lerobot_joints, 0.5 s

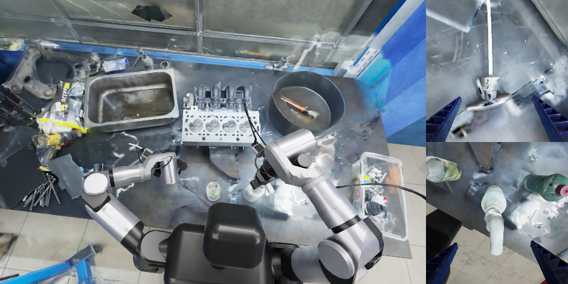R joints -1 -165 -32 -96 18 -87 88, 279 -162 347, -1 0 -100, 57 -82 -1, 103. L joints -81 80 -78 -125 58 85 -53, 405 318 77, 40 38 -83, 89 -39 25, 103. Camera 62 36 1165, 39 3 -92, 10 -99 1
{"right_j1.pos": -1.4, "right_j2.pos": -164.7, "right_j3.pos": -31.9, "right_j4.pos": -96.4, "right_j5.pos": 18.1, "right_j6.pos": -87.3, "right_j7.pos": 87.7, "right_grip.pos": 99, "left_j1.pos": -80.9, "left_j2.pos": 79.9, "left_j3.pos": -78.4, "left_j4.pos": -125.1, "left_j5.pos": 58.1, "left_j6.pos": 85.1, "left_j7.pos": -52.7, "left_grip.pos": 100}

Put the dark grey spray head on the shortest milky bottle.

{"right_j1.pos": -0.8, "right_j2.pos": -165.0, "right_j3.pos": -32.1, "right_j4.pos": -96.4, "right_j5.pos": 18.0, "right_j6.pos": -86.7, "right_j7.pos": 88.3, "right_grip.pos": 100, "left_j1.pos": -80.6, "left_j2.pos": 79.9, "left_j3.pos": -80.5, "left_j4.pos": -126.9, "left_j5.pos": 56.0, "left_j6.pos": 85.0, "left_j7.pos": -52.7, "left_grip.pos": 100}
